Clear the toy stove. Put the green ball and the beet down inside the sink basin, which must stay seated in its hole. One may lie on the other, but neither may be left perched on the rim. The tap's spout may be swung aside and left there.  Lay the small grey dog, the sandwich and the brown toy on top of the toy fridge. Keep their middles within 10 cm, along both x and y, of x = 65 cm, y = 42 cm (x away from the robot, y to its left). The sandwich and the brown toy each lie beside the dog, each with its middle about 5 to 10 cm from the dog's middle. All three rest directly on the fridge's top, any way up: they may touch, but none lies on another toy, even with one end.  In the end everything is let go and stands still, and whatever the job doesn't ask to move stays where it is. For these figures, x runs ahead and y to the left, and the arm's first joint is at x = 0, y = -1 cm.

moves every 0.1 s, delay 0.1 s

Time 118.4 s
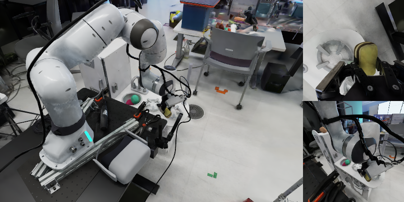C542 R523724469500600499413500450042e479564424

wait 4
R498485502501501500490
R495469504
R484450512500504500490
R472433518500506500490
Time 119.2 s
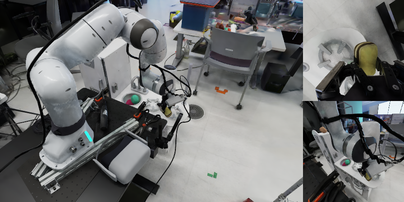C542 R523722471501600500413501450042e479562424

R458426522499508501490
R462441514498507501490
R457443514498508501490
R454445515498509501490
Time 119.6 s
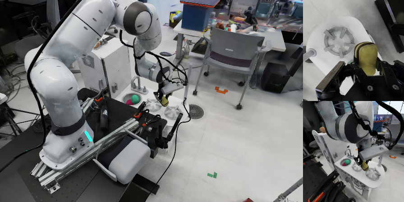C542 R517706480501600501411502454042e472550425

R449442519498510501490
R446437523498511501490
R444434525499511501490
R444434525499511501490
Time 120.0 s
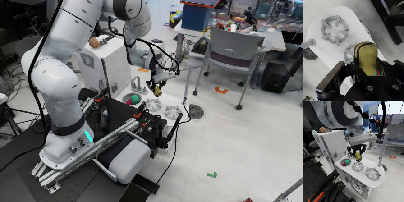C542 R505692490501600501408501460042e463539427

R445435524499511501490
R446436523499512501490
R447437523499512501490
R447438523499512502490
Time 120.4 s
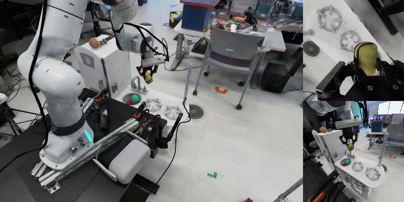C542 R491674502501600501405501468042e451528426

R447439523499511502490
R448440525499511501490
R449440528500511501490
R453446528500511501490
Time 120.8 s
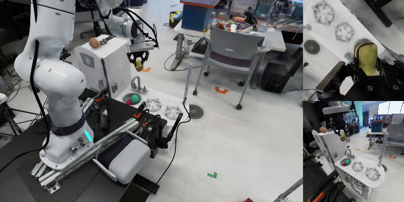C542 R476657512501600500403501476042e441521423

R456451527500510502490
R461459524499509502490
R464464523499509502490
R466468523499509502490
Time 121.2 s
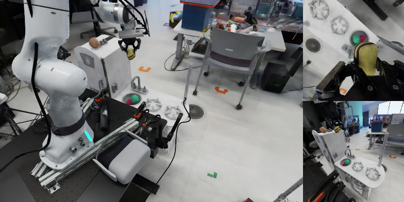C542 R464643521502600501402502483042e435518422

R466470524499508502490
R465471525499508502490
R465473527499508502490
R464476530499508502490
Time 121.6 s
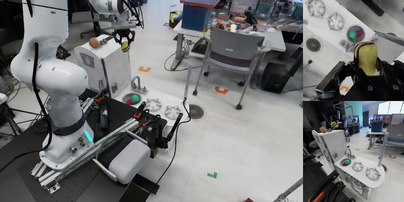C542 R456634529502600501401502489042e432517423

R465479532499507502490
R465483535499507502490
R466486537499507502490
R466490539499507502490
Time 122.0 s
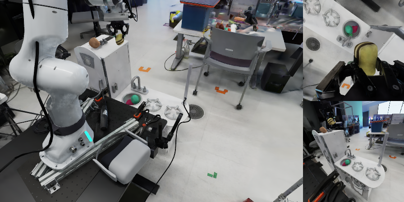C542 R447626538501600501400502494042e429519426

R466492541499507502490
R467496543499507501490
R468499545499507501490
R470505546499505501490
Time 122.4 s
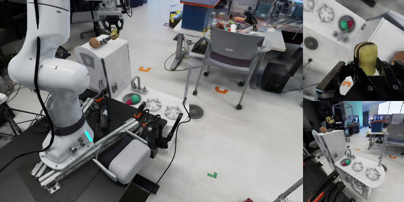C542 R438623549500600501400500499042e427525433

R472510546499504500490
R476522542499503500490
R479531537
R485527526
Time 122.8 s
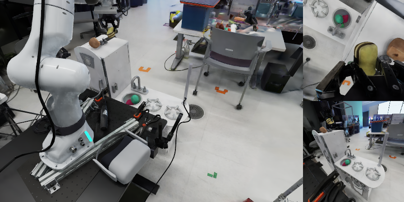C542 R431626560500600501400500501042e426534442

R490528518
R493525513
R493522510
R493517509
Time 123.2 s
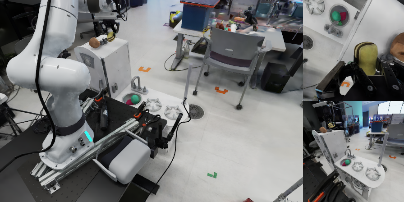C542 R429635565499600500400499502042e425543447

R493515508
R493513507
R494512507
R494511507
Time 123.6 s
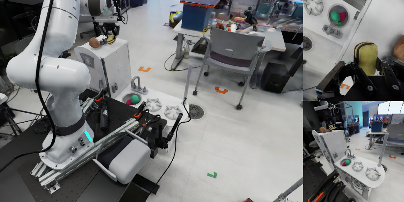C542 R428640565499600499400499502042e425546449

R494511507
R494511507
R494511506
R495509506
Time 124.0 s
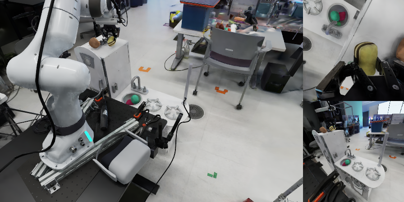C542 R428643566499600498400499502042e425547450

R495505506
R495503506
R495501506
R495500506
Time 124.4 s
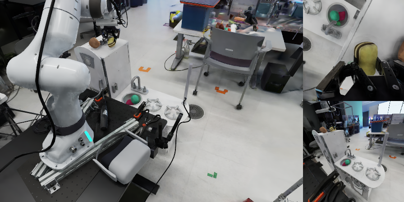C542 R428645566499600498400499502042e425548450

R495500506
R496501504
R497501503
hold
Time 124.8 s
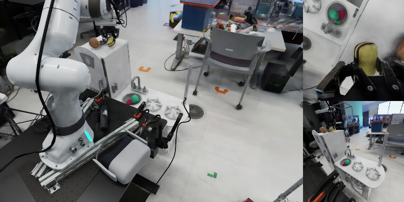C542 R427645567500600500400500503042e424548450

hold
hold
hold
hold
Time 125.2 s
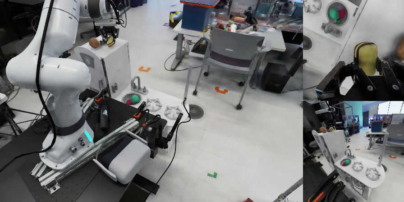C542 R427645567500600500400500503042e424548450

hold
hold
R500500499500500500519
R500500499500500500519
R500500499500500500519
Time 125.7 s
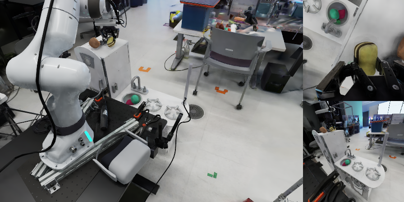C542 R427645567500600500400500503045e424548450

R500500499500500500513
hold
hold
hold
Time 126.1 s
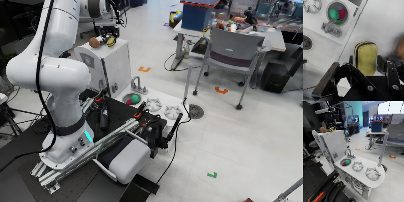C542 R427645567500600500400500503060e424548450

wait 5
R500484499
R499469499
R499445498499500500505
R499426495499500501505
R497415487498500501520
R495413481498499501516
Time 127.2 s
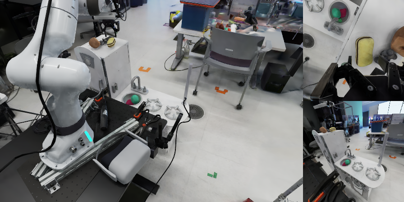C542 R428632568501600502400501504067e424544448

R494430478497499502520
R494447479497499502511
R494471483497499502506
R494489487497499503500
